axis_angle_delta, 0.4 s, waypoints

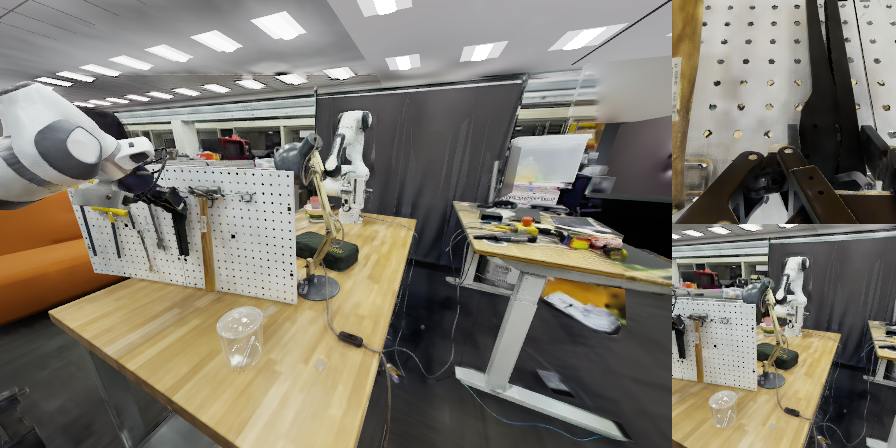R 554 295 287, 64 19 -74, -29 96 0, 47. Camera 244 -421 451, 83 46 -30, 49 -87 2

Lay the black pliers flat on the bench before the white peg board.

position: -0.2 -0.1 0.3; gripper: 0.7
